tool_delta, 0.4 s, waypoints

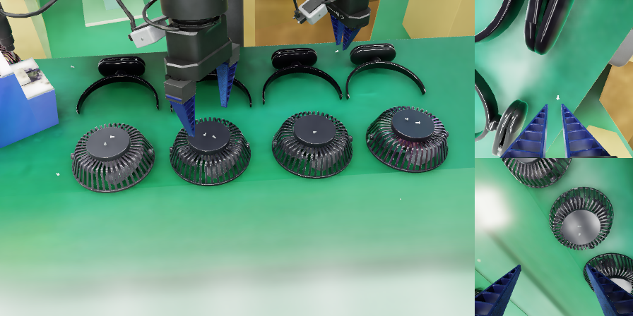R -52 484 520, -3 98 -19, 47 18 86, 94. L 221 600 871, 1 100 2, -48 -1 88, 21. Camera 624, -1 75 67, 100 1 0

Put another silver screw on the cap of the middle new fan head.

R500500500500500500501 L501502504500500500499
